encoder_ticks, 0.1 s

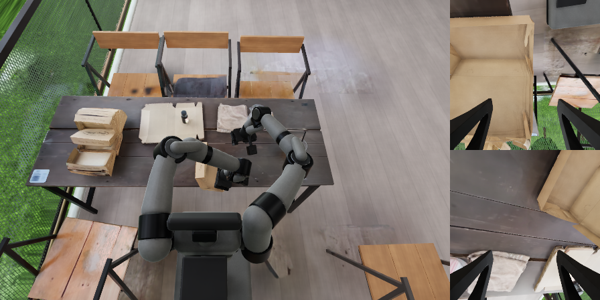R joints -70 34 -65 -71 -75 -69 -13, 476 -137 173, 3 23 -97, -31 93 21, 68. L joints -97 -4 -97 -99 74 78 -12, 279 -31 169, 10 38 -92, -99 16 -5, 69. Camera -126 -35 1210, 47 -2 -88, -1 -100 2
1254,2439,1307,1242,1197,1259,1895,68,939,1998,940,917,2886,2936,1911,69

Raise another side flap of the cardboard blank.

1253,2432,1312,1248,1192,1248,1902,70,935,2020,957,899,2912,2925,1939,70
